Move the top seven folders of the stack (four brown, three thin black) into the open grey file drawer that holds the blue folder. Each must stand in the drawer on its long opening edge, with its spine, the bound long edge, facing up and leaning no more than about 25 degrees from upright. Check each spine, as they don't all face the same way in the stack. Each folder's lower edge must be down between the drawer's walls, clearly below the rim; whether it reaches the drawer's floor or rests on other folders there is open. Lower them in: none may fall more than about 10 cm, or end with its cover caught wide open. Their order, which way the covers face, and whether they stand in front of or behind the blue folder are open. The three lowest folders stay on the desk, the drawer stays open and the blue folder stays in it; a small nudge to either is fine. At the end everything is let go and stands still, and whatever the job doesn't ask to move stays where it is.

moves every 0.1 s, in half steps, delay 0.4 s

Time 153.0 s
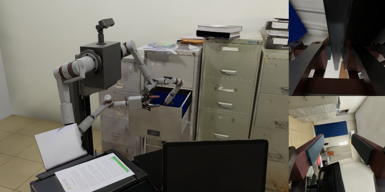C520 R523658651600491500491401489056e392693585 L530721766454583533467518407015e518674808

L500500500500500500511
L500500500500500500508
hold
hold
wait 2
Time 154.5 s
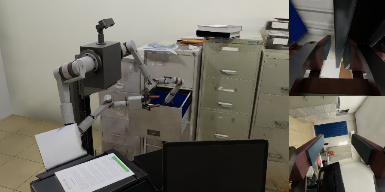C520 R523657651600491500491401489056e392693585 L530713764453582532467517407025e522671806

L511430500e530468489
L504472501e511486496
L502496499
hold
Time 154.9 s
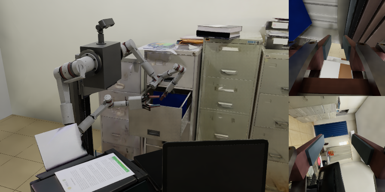C520 R523657651600491500491401489056e392693585 L532689763453582532465517408025e530663803

hold
hold
R518506474505506502500e506502504
R563518408517526507500e528506520
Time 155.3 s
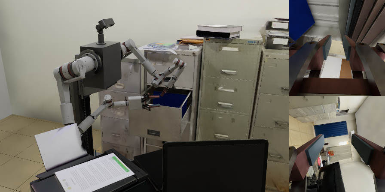C520 R523657651600491500491401489056e393693586 L533687763454583532465517408025e532661802

R604534327536550511500e558510539
R613548273552566514500e581508554
R591572253563574516500e590504562
R556590268570576513500e594498566
R522600318566570513500e583492562
R500592379555556510500e569490550
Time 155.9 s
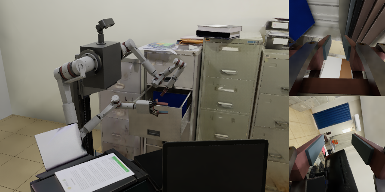C520 R543668611591507460490408461056e404694594 L533687763454583532465517408025e532661802

R495560438534534505500e540492530
R498522482513512502500e515498512
hold
hold
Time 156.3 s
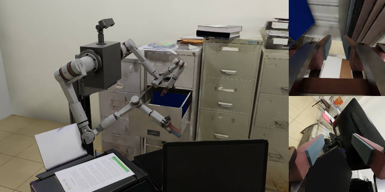C520 R547686577565536433473429435056e417694603 L533687763454583532465517408025e532661802

hold
hold
R503504480504504499500e507496495
R509514425516520497500e530488489
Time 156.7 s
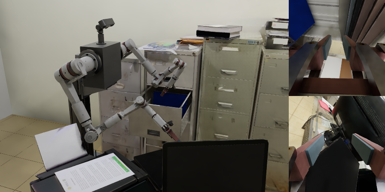C520 R546689574561541432470433432056e424692605 L533687763454583532465517408025e532661802

R512524362530540494500e561474480
R509532327545554488500e584460472
R503540323556562484500e592448467
R498544346562564482500e596438466
R500542386563558480500e588434467
R506538432557550482500e572438470
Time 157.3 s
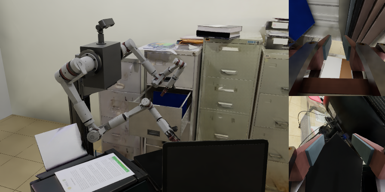C520 R548696546542557429443455431056e435686602 L533687763454583532465517408025e532661802

R511528464548538485500e558446477
R510514486530520489500e533466486
R503504497511508496500e513488493
hold
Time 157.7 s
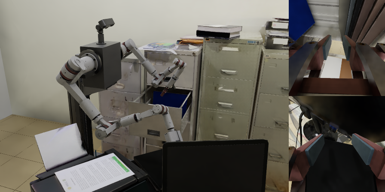C520 R548705525525581446414492449056e450675596 L533687763454583532465517408025e532661802

hold
hold
hold
R504510492
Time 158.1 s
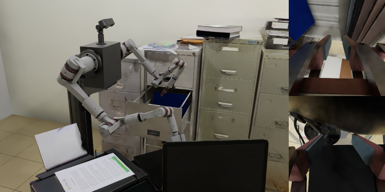C520 R549706524524585452411500455056e455671594 L533687763454583532465517408025e532661802

R508518487
R506514492
R504516492
R505522490
R505526490
R502518495
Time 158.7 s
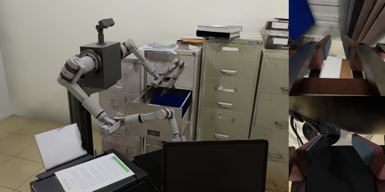C520 R550709522523585453411499455056e455670593 L533687763454583532465517408025e532661802

R498518501
R496524506
R498516505
R492506513
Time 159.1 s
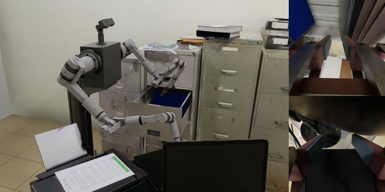C520 R551714521524585452411499454056e455670593 L533687763454583532465517408025e532661802

R489502523
R489502523
R491502518
R490504520
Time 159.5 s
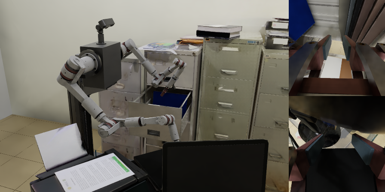C520 R550716521524584452411500455056e453672594 L533687763454583532465517408025e532661802

R488502526
R486502526
R490502520
R489502523
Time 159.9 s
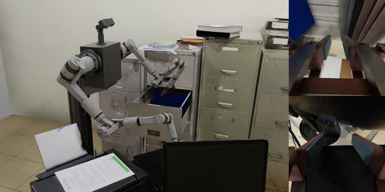C520 R548715525525584451411500455056e451674596 L533687763454583532465517408025e532661802

R488502526
R487504528
R489504523
R489504523
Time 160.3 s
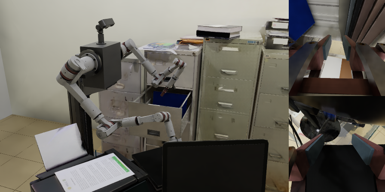C520 R546715529525584451411500455056e450676599 L533687763454583532465517408025e532661802

R487504528
R487504528
R491502522
R489504523
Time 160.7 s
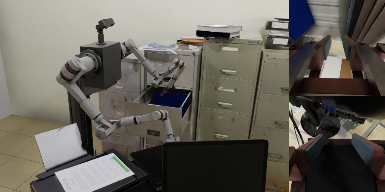C520 R543715534525584451411500455056e447679602 L533687763454583532465517408025e532661802

R487504524
R495478515
R500452506
R501440502
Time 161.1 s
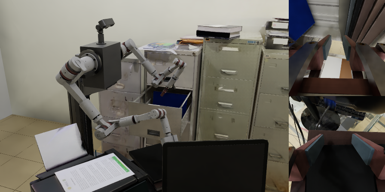C520 R541715538525584451411500454056e446680604 L533687763454583532465517408025e532661802

R502436499
R504462499
R504488499
hold
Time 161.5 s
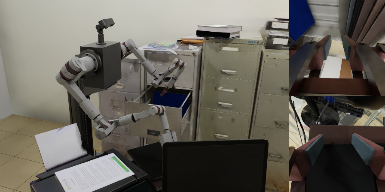C520 R539709541523585452411500455056e447680605 L533687763454583532465517408025e532661802

hold
hold
R496504512497498503500e496504508
R487512541486492509500e484516531
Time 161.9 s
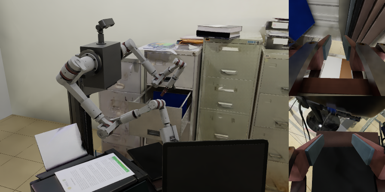C520 R540703541524584452411500455056e448679606 L533687763454583532465517408025e532661802

R478518582472482516500e464532560
R471516627462474520500e445542585
R466504661460470518500e433542604
R462482692458466513500e421536617
R458458706460466506500e412526618
R452436712466466499500e411514619
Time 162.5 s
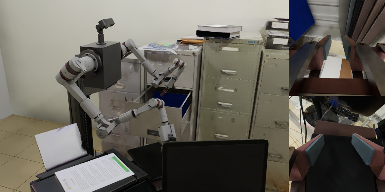C520 R536706556521576439417481447056e441684616 L533687763454583532465517408025e532661802

R451422691475472494500e417504606
R451418666481476490500e428496591
R458430625488482491500e444492569
R473458573494490496500e468492541
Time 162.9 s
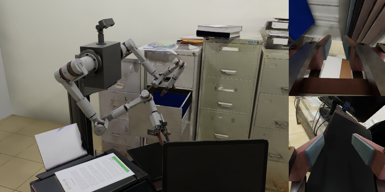C520 R527696598534556425433459438056e425690639 L533687763454583532465517408025e532661802

R489486529e486496515
R498496507
hold
hold
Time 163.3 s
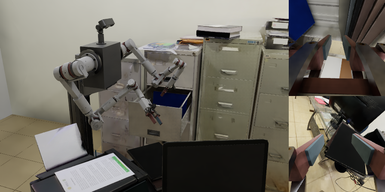C520 R518682625548546425439456434056e413689654 L533687763454583532465517408025e532661802

hold
R493520492490500508500e490506491
R472566476462494530500e468518469
R443616459429488557500e441530442
R422636447411486572500e424534429
R410632445405482574500e418528425
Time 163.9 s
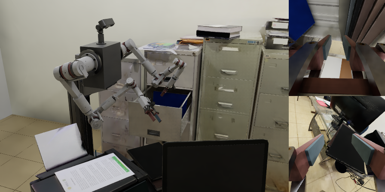C520 R518683624546545424440453436056e409690653 L533687763454583532465517408025e532661802

R419604457420482562500e425520433
R444568473446488540500e450510456
R479526488482496515500e481504483
R497506497
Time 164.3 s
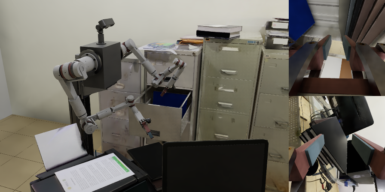C520 R503708615541513410482404478056e398695643 L533687763454583532465517408025e532661802

hold
hold
hold
R514500474e505502483
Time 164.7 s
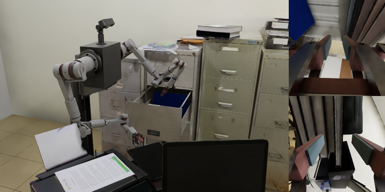C520 R495717610544500410501400500056e391697634 L533687763454583532465517408025e532661802

R539500425e516506454
R541498413e517506447
R521496450e509504471
R502498489
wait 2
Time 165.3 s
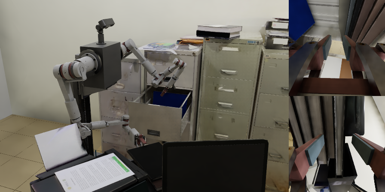C520 R501717599544500410501400500056e392697631 L533687763454583532465517408025e532661802

hold
R500500500500500500460 L500500500500500500528
R500500500500500500460 L500500500500500500528
R500500500500500500460 L500500500500500500519
R499500498500500500475
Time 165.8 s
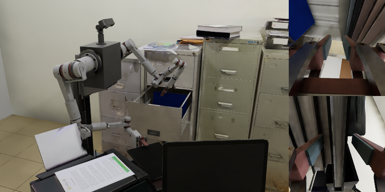C520 R502716597543500410500400500056e393698628 L533687763454583532465517408025e532661802

R500500500500500500481
R500500500500500500481
R500500500500500500481
hold
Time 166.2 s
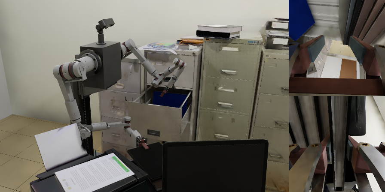C520 R502717597543500410500400500021e393698628 L533687763454583532465517408052e532661802

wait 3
R503470501497500499490e497500497
R503418501494500496490e491500493
R497410499494500496490e488500491
R499448498e494500494
R499492498
R500498500
hold
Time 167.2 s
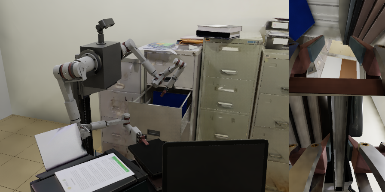C520 R502705599545498411499400502021e392698628 L533687763454583532465517408052e532661802

hold
hold
R513476495494498494490e509500490
R544418486477494478490e540502469
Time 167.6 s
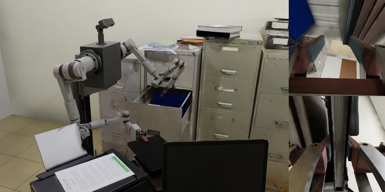C520 R501705599544498410500400502021e394698626 L533687763454583532465517408052e532661802

R576344480457492458490e579498442
R592280491439486441490e615490417
R588246515427480431490e633476402
R565248540425478431490e635460401
R541270562425478438490e627446404
R522306573427480445490e612440414
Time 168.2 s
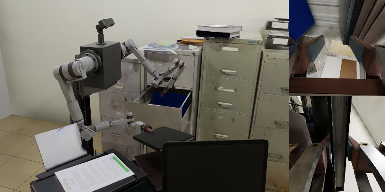C520 R515674595543460419471409529021e407696616 L533687763454583532465517408052e532661802

R508362565443484459490e585444434
R503422539466490476490e552462460
R502472512487496492490e520484484
hold
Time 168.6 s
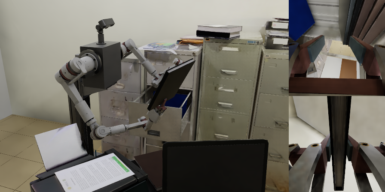C520 R526622611519407470427466559021e432688597 L533687763454583532465517408052e532661802

hold
hold
hold
hold
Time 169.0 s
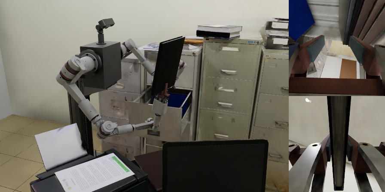C520 R526616614514403481423477560021e439683591 L533687763454583532465517408052e532661802

R500500500502482495490
R500500500506462492490
R500500500508438487490e498504505
R500500500509420484490e496504508
R502502499511418483490
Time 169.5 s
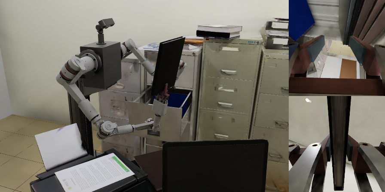C520 R526616613513403481417478551021e439683591 L533687763454583532465517408052e532661802

R500500500511418483490
R501498502509416484490e501498496
R501498502509414482490e496502501
R499502498511418483490
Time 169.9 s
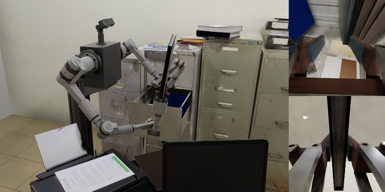C520 R526616614513403480401488492021e439682590 L533687763454583532465517408052e532661802

R500500500511418483490
R500498500509416482490
R501498502509414482490e496502501
R500498500508434487490e486514515
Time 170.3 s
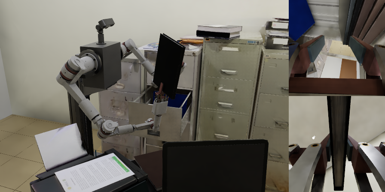C520 R527616613513403480421502438021e441681588 L533687763454583532465517408052e532661802

R499504498508456493490
R500502500503478497490
hold
hold
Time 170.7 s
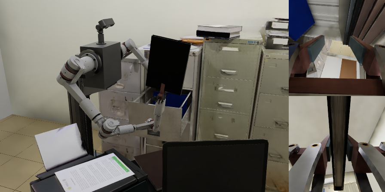C520 R526616613512403481471515406021e442680587 L533687763454583532465517408052e532661802

hold
R501498497506496500490e499502504
R501500496521482505490e492510513
R502506495542464511490e480520522
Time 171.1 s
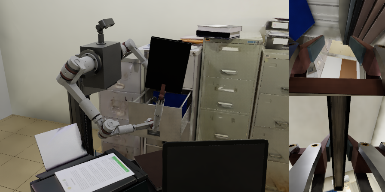C520 R526616614513403480481517403021e441681588 L533687763454583532465517408052e532661802

R504514499558450513490e474526535
R505520509568440512490e468530541
R505526526572436511490e464530547
R500526540568436508490e463528545
R494520549561440504490e465524538
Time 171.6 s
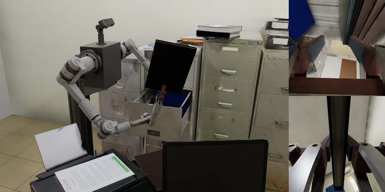C520 R527617612527413458501544410021e438684592 L533687763454583532465517408052e532661802

R493512545547454502490e470518530
R493504528526474501490e483510519
R495500510509490501490e494504506
hold
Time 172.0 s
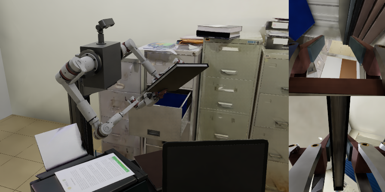C520 R528623619556443440531582452021e431689600 L533687763454583532465517408052e532661802

hold
hold
hold
hold
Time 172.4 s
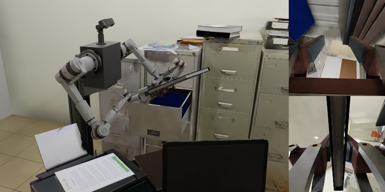C520 R527624623564451441536587466021e428691603 L533687763454583532465517408052e532661802

R507506502501498502490e498500501
R523522505501490508490e489502493
R543546508504480518490e477506483
R554566515507472525490e467508478
R557580524510464528490e458508470
R548586534512460528490e452506466
R534586547516456526490e447506464
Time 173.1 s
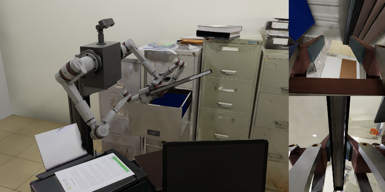C520 R532629625572457446532590470021e425691601 L533687763454583532465517408052e532661802

R517576553519456523490e444504463
R501558557521456518490e447502464
R489540553521462512490e450500467
R481526547518466509490e456498473
